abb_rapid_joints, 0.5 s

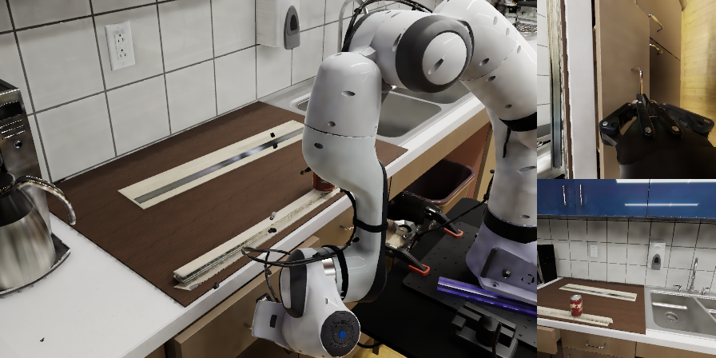R joints 52 49 10 -121 -91 122 60, 353 346 70, 72 -31 -62, -66 1 -75, 7. Camera -171 959 881, 56 -67 -50, -77 -64 0
MoveAbsJ [52.0,49.0,10.1,-121.3,-91.1,122.2,60.1], vmax, fine, tool0;
g_MoveTo 7.2;

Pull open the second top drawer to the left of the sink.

MoveAbsJ [47.9,43.5,16.5,-128.6,-83.7,130.4,53.8], vmax, fine, tool0;
g_MoveTo 0.0;
